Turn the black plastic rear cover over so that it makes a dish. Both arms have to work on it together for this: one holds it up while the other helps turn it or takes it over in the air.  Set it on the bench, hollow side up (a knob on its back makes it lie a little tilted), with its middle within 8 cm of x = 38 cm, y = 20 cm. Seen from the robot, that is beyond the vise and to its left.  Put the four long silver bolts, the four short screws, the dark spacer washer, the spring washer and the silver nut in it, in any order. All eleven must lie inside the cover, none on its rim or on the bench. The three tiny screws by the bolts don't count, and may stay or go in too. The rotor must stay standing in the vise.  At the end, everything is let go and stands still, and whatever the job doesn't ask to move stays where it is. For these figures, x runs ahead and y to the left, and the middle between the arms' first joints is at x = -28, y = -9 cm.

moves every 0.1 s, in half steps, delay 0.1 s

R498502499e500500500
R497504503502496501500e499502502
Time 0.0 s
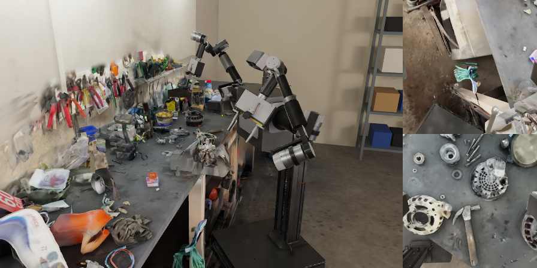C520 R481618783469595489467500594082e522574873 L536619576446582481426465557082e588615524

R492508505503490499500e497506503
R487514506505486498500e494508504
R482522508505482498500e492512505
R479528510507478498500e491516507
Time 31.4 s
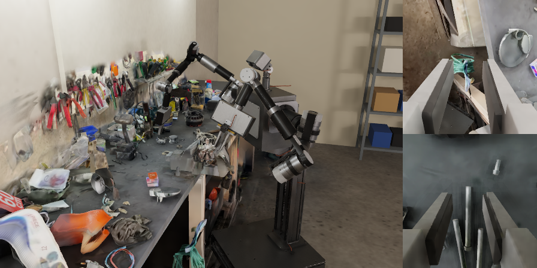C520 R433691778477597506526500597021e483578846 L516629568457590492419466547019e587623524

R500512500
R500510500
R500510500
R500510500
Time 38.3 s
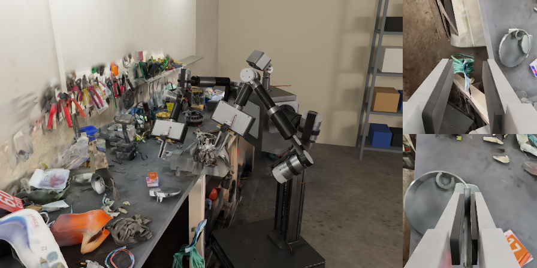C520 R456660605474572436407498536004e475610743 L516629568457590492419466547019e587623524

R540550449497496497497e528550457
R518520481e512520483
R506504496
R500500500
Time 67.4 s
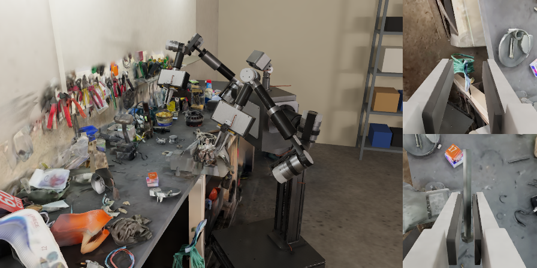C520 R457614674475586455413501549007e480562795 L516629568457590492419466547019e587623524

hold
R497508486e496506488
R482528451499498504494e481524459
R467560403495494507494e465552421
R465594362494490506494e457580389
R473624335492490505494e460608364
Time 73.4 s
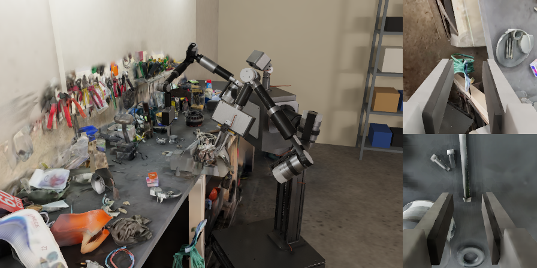C520 R449691772500600500517500599019e481581846 L516629568457590492419466547019e587623524

hold
hold
R496504501501496498500
R492510499501492498500
R494512500500492500500
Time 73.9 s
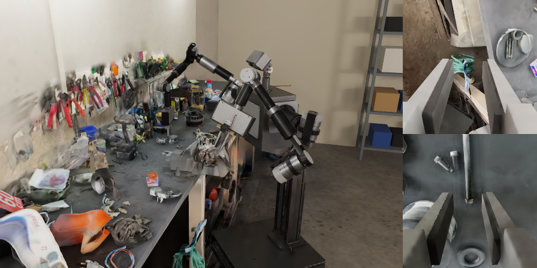C520 R448691772500600499514500599019e481581846 L516629568457590492419466547019e587623524

R496510501500494500500
R497510501
R500510500
R500510500
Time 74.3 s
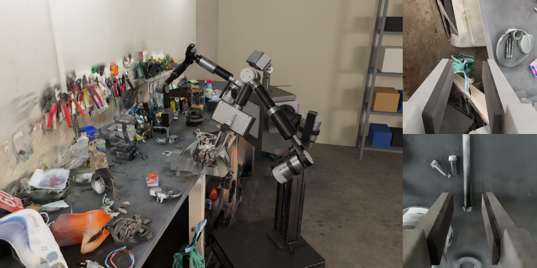C520 R448694772501600500511500599019e480582846 L516629568457590492419466547019e587623524

R500510500
R500508500
R500506500
R500506500
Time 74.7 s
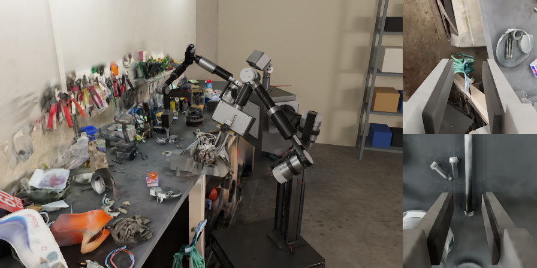C520 R448695771501600499511501599019e480583846 L516629568457590492419466547019e587623524

R502506501
R502506501
R499506502
R499506502
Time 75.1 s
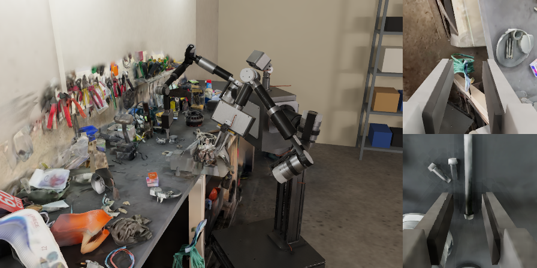C520 R448696772501600499511501599019e479583846 L516629568457590492419466547019e587623524

R500506500
R500506500
R500504500
R500504500
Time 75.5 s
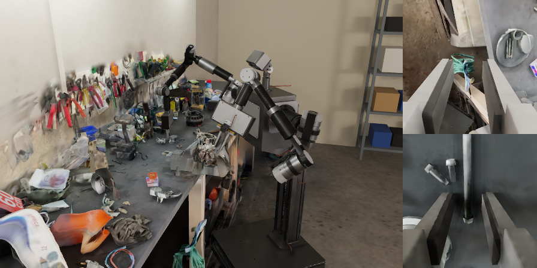C520 R448697772501600499511501599019e479584845 L516629568457590492419466547019e587623524

R500506500
R500506500
R500504500
hold
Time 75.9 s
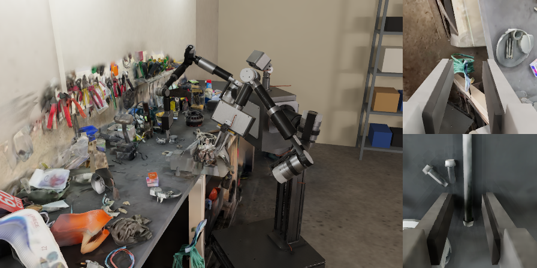C520 R448698772501600499511501599019e479584845 L516629568457590492419466547019e587623524

hold
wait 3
R502502501500500500481
R500502500500500500481
R500500500500500500495
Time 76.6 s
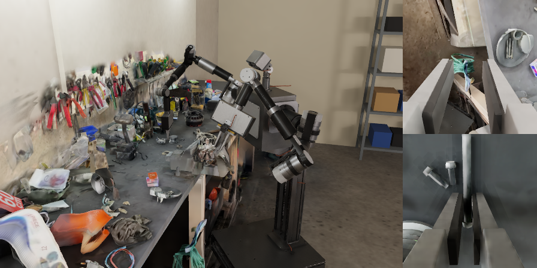C520 R447698771501600499511501599006e479584845 L516629568457590492419466547019e587623524

R502500501500500500495
R500502500500500500495
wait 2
R500476500
R500452500
R498424482498486506495
R501404462493474512495
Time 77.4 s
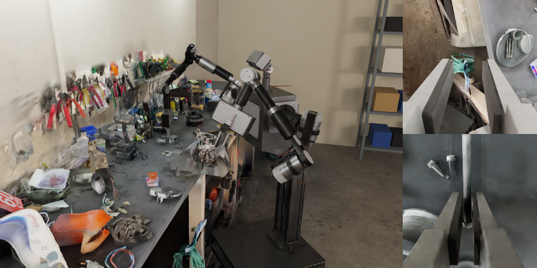C520 R448692771500600500509500600006e480582846 L516629568457590492419466547019e587623524

R503406439493470514495
R504416425493470514495
R504428412493470514495
R506434408493470514495
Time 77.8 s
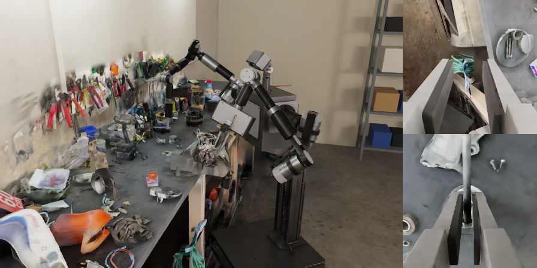C520 R448674758491599493487505599006e484575843 L516629568457590492419466547019e587623524

R507438405493470512495
R507438405495470513495
R507438405495470515495
R507438405493470514495
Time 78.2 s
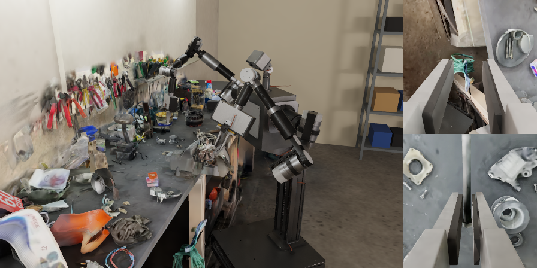C520 R450661739484598486465507593006e482569833 L516629568457590492419466547019e587623524

R509438405493470512495
R509440405493470512495
R509440405493470512495
R507440405493470512495
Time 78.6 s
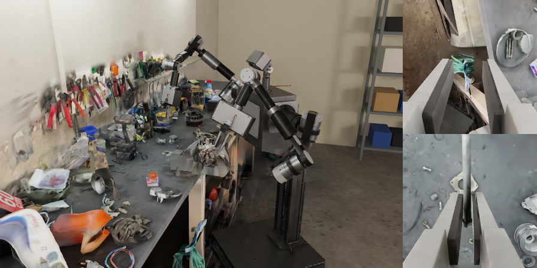C520 R451648719479595477444507583006e481565823 L516629568457590492419466547019e587623524

R508440403493470514495
R510440403493470514495
R509438405493470512495
R509438405493470512495
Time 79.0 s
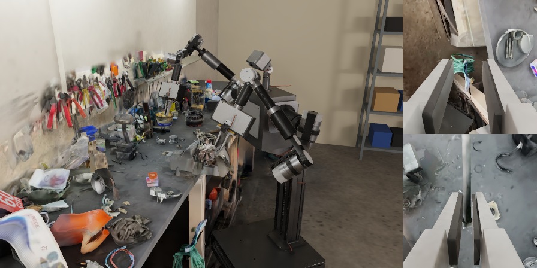C520 R453635699476591467426505568006e481563812 L516629568457590492419466547019e587623524

R509440405493470512495
R509442405493470512495
R507466445495484507495
R504492484
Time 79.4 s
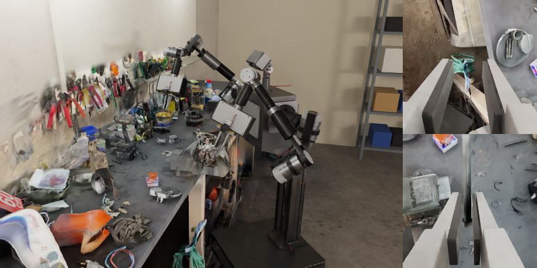C520 R455623680476587457414501550006e480563801 L516629568457590492419466547019e587623524

hold
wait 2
R495506485499498502495e494506487
R482524449499496504495e482522455
R472554402497494508495e465548415
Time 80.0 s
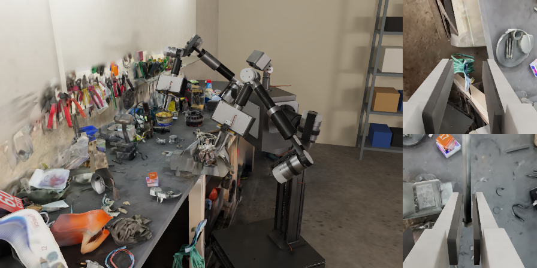C520 R453623677475587456413500549006e478565796 L516629568457590492419466547019e587623524

R471584357495490509495e457578378
R483612326493488508495e460606353
R502636307491486507495e471632339
R529654304490486505495e489652338
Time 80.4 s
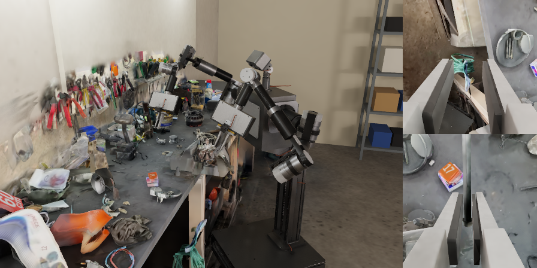C520 R446641646471582450410495544006e472582772 L516629568457590492419466547019e587623524

R554664311489488500495e514664345
R577660330489490496495e536660360
R592650357491492495495e551644382
R593628389494492494495e559620407
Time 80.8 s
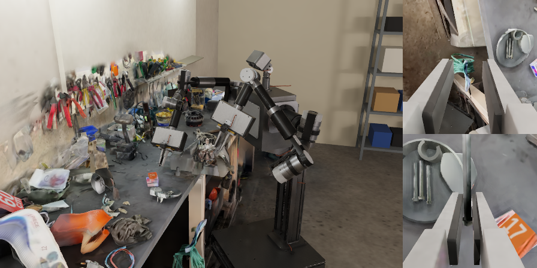C520 R456673609474577442407497537006e475612743 L516629568457590492419466547019e587623524

R582598421496494494495e551588436
R552560455e535552464
R523524483e514520486
R506504496
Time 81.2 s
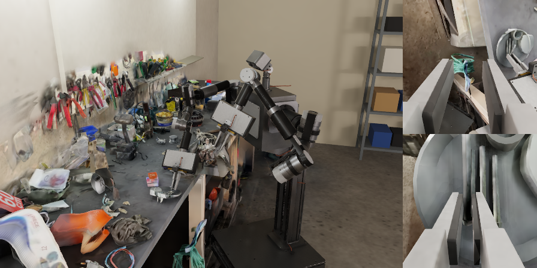C520 R470690595478576439406500534006e484629730 L516629568457590492419466547019e587623524

hold
hold
hold
R500500500498500499522
R500500500498500499522
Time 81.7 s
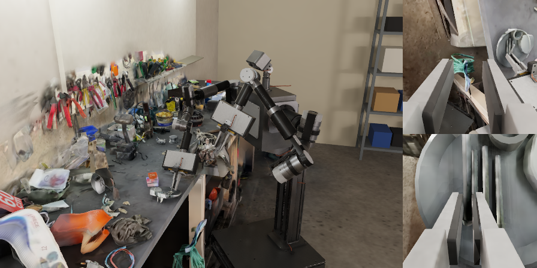C520 R470690594478576439406500534012e484630729 L516629568457590492419466547019e587623524

R500500500500500500509
hold
hold
hold
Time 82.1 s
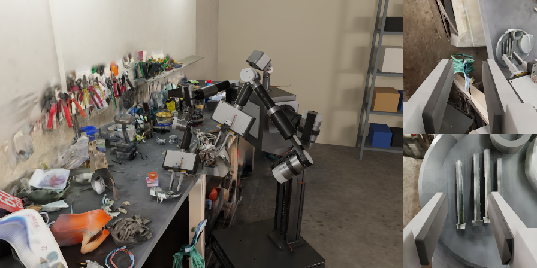C520 R470690594478576438406501534027e484629730 L516629568457590492419466547019e587623524

R503478510
R508456518
R510430538500502500500
R512414555503504499500
R511410564503504499500
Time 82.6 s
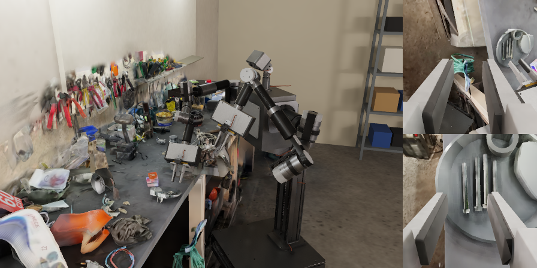C520 R473680600478576439406501535027e480623734 L516629568457590492419466547019e587623524

R512412566503504499500
R511414570502504501500
R513414571502504501500e476452549
R513416571503506499500e481454546
